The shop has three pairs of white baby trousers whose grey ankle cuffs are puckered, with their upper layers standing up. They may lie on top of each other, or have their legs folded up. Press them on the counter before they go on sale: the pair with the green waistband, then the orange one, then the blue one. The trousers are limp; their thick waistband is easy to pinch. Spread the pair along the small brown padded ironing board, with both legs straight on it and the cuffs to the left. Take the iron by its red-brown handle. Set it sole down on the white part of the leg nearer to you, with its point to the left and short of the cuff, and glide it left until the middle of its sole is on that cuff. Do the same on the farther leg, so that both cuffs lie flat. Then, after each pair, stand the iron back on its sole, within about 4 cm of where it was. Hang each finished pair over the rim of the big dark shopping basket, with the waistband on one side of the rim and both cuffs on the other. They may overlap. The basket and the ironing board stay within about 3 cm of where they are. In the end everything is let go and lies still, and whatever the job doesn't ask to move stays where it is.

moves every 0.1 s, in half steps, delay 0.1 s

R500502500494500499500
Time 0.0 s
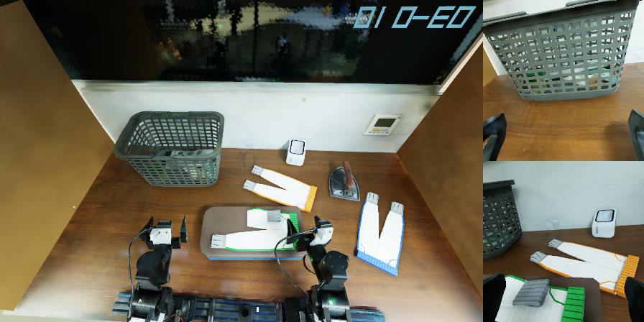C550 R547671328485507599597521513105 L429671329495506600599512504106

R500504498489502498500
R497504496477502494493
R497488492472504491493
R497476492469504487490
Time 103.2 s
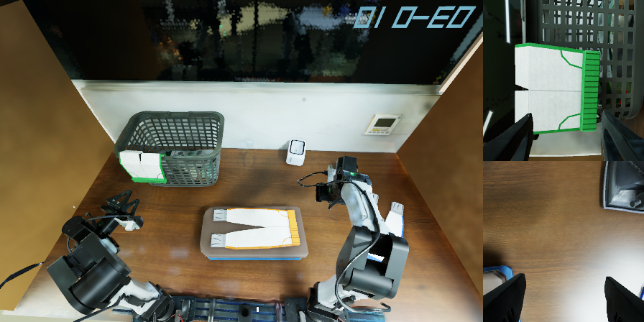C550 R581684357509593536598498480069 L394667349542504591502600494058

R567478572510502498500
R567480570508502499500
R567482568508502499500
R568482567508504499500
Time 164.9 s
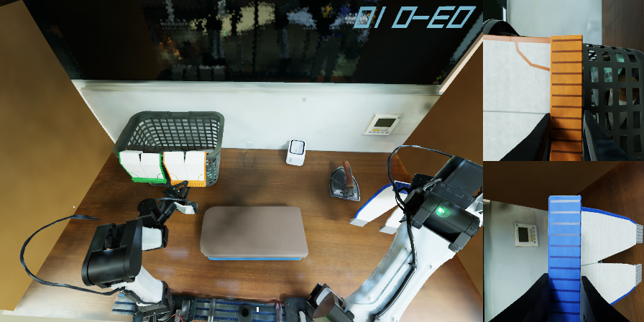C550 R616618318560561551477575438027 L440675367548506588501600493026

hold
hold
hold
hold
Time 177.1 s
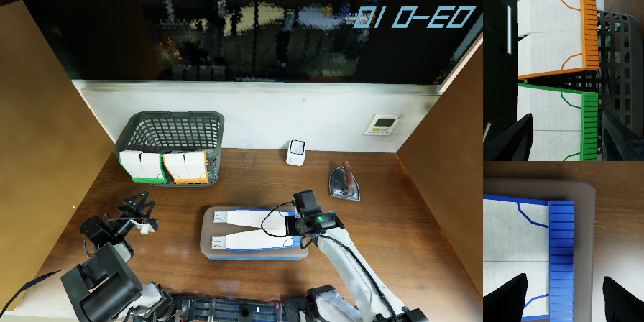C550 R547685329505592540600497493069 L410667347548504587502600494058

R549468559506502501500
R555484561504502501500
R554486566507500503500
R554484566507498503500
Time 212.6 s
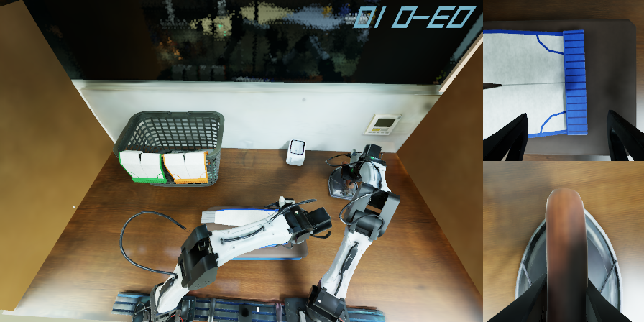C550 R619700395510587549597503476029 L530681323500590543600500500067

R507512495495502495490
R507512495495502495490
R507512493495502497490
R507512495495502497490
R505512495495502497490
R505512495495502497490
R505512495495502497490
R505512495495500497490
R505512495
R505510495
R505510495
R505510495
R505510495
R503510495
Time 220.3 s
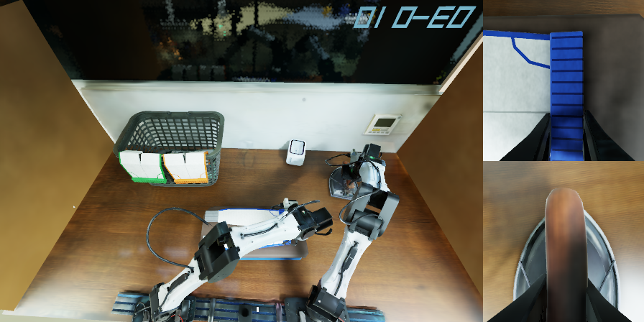C550 R620700395512587548597500476029 L537695329496591542600503502030

R500506498 L523490494503504495524
R500506498 L516488501506502497500
R500506498 L517488503506502497500
R500504498 L517488503508502497500
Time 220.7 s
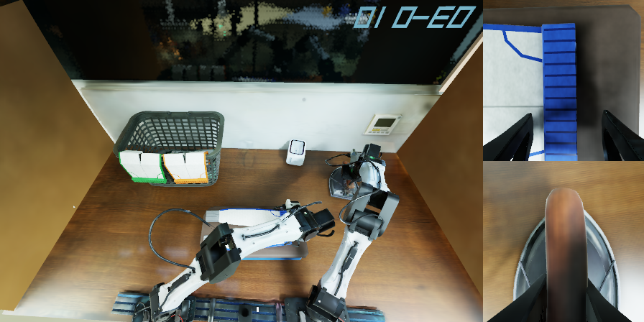C550 R620700395512587548597500476029 L539695328498591541600502500058

R500506498 L509476503506502497500
R500506498 L501464504506502497500
R500506498 L481442507506502497500
R500506498 L463422510508500497500
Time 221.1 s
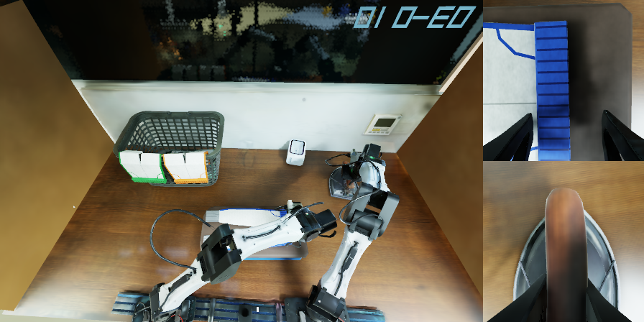C550 R620700395512587548597500476029 L539695327499591541600502499058

R500504498 L443412512507500495500
R500506498 L427402513507500493500
R498494498 L416408517507500493500
R496482499502502502490 L414422519509498494500
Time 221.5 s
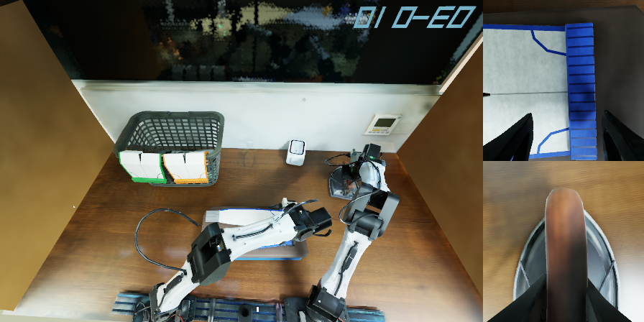C550 R620700395512587548597500476029 L530687326498592540600503498058

R494452501506502501490 L412440519507500495500
R490424500510500500490 L412452519508500497500
R490422502510500498490 L434458518508500497500
R476398500512496498490 L432460518508500497500
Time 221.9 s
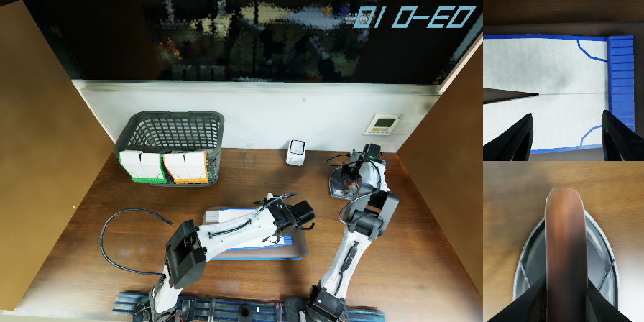C550 R620701394512587547597499476029 L519683327498592540600502499058

R461374497516490499490 L425464515507500495500
R440356492516480499490 L408464518506500497500
R441356500520482501490 L434462516507500495500
R446356513527484501490 L462466513508502497500
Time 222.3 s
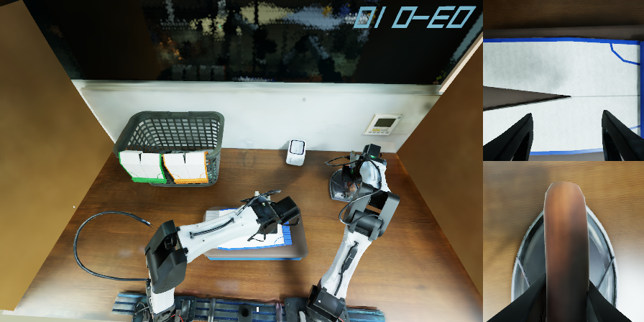C550 R619701390512591540598497478029 L508681328498592540600502499058

R450356527533488502490 L483476507508502497500
R450356527535490502490 L485480507506500497500
R450354529535490502490 L485478507508498497500
R450354529535490504490 L487476506508498497500
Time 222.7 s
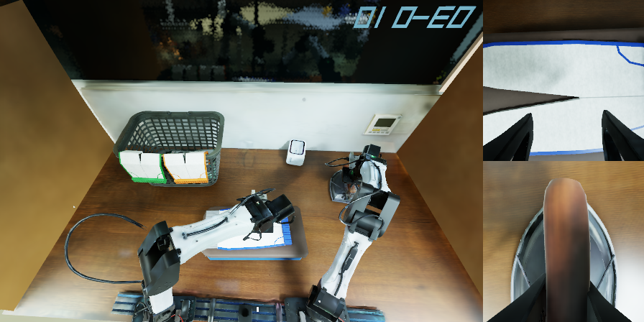C550 R618702388512592538598496480029 L507680329499592540600502498058

R458356530535492502490 L487478508508498497500
R462356529535492502490 L490484510506498499500
R467358530535492502490 L491492508
R473360531535494500490 L495498505
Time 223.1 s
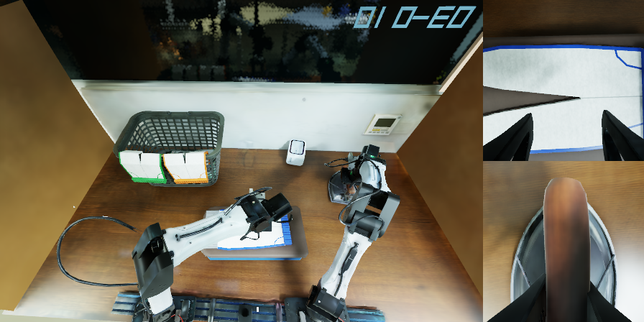C550 R616701387510592537598497481029 L505678329501591542600500499058

R461346523534488498490 L470498505
R472354517532490497490 L470498503
R462358503526484496490 L452494506
R452372492520478497490 L442492506
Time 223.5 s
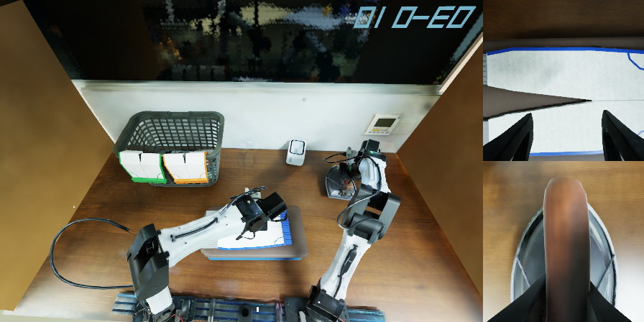C550 R611691389507590543599500485029 L501678330499590543600501500058

R442386482514472498490 L426494507
R434390481514470498490 L424494507
R433386485518468497490 L428496504498506498505
R431380486518466497490 L429500502496506499505
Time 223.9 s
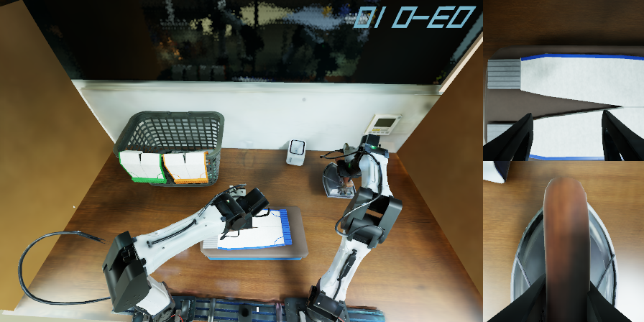C550 R602682385501591542600501495029 L488676332499589545600501502059

R430382482518466499490 L429500500494508499500
R430384484518466499490 L431500500494508499500
R433386489520466499490 L431500502494508499500
R431386490522464498490 L433500501496508499500
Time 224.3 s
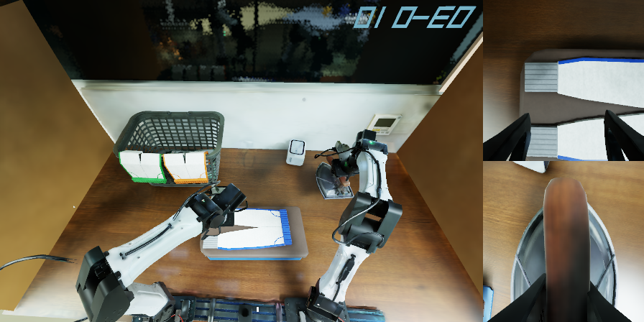C550 R591675379494592538600503510029 L473675333498589545600501503062

R427396488524458498490 L433502501496510499500
R421408487528454499490 L435502501493510497500
R416424484527450501490 L436502503493510497500
R408448473521448504490 L438502503493512497500
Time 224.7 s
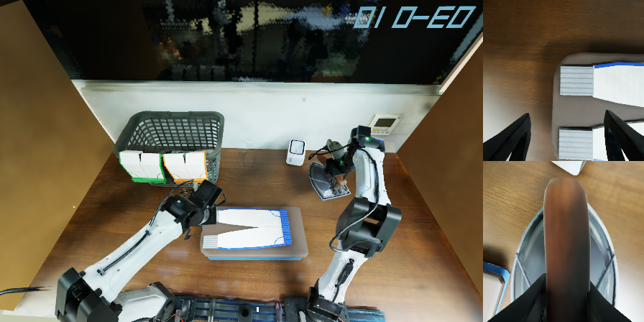C550 R580667376488591539596501528029 L459674335497589545600501504062

R403474466514446508490 L440504502495514497505
R402490464508446509490 L440502502495514497505
R402492464508446511490 L440502502495514497500
R403486466510446510490 L442502504495514497500
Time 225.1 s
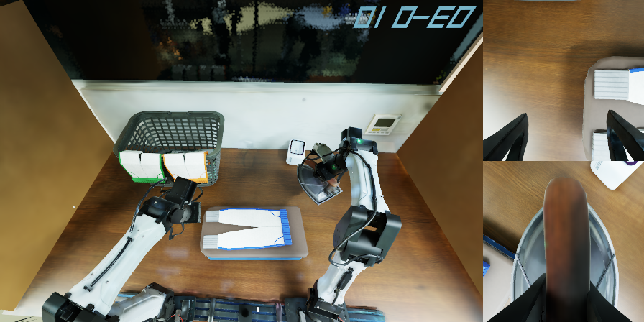C550 R567666370479591537587500550029 L444673336497589545600501505067

R402478464512446512490 L442502504495514495500
R400476464512446512490 L442502506495516495500
R398480461511446514490 L443502508495516495500
R398484461509448515490 L445500510497516494500
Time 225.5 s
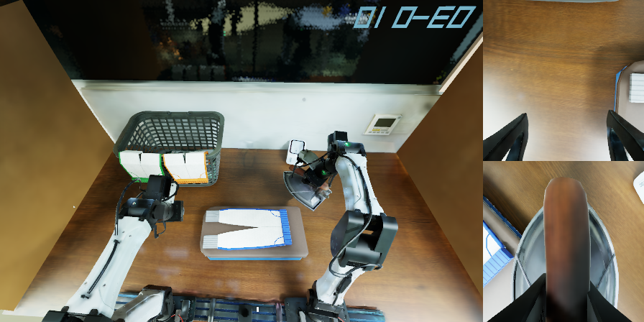C550 R554667365471591531572499570029 L430672337495590543600502506067

R399488459507448517490 L447498511497516492500
R399490459505448517490 L450496515499516492500
R401490456503448518490 L467494518501516492500
R399492457503448518490 L481488520503516493500
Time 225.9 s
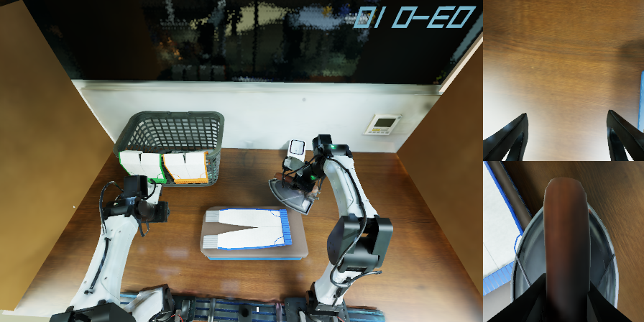C550 R540668359465591523552499585029 L417673336496591541600502506067

R399492455503448518490 L499486520503516493500
R399492455501450520490 L507486519503512493500
R400492452499450520490 L513488518503510491500
R400494450498452521490 L511488516503506491500
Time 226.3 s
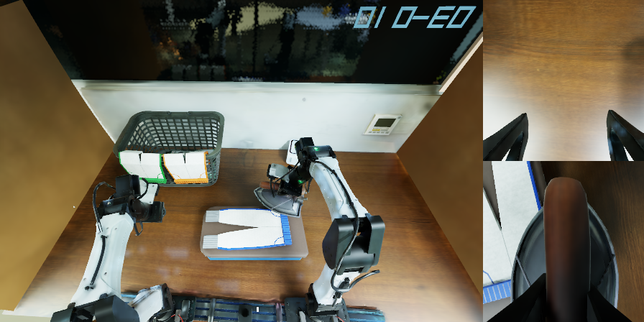C550 R527670353461591514529498596029 L415673337497591541600502501067

R407502453497460519490 L511490516503504491500
R415510456495470519490 L511490516503504491500
R433510463493480519490 L510492512501504494500
R444506469493488519490 L507494507
